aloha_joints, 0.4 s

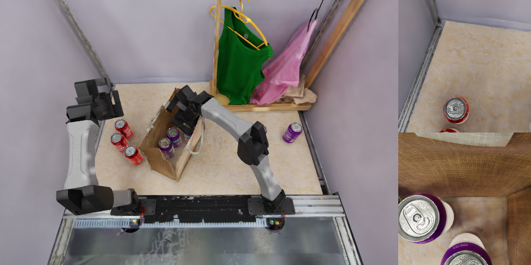R joints 44 127 122 -59 -10 -19, 347 52 123, 18 42 -89, 91 -42 -1, 74. L joints 9 76 87 -56 -3 -1, 322 366 276, 70 17 -69, 21 -98 -2, 74. Camera -159 -17 942, 50 3 -86, 0 -100 -3
[0.162, 1.320, 1.523, -0.969, -0.049, -0.025, 1.00, 0.766, 2.219, 2.122, -1.024, -0.180, -0.325, 1.00]

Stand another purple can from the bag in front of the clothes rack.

[0.169, 1.357, 1.585, -1.148, -0.006, -0.002, 1.00, 0.756, 2.181, 2.042, -0.963, -0.178, -0.341, 1.00]
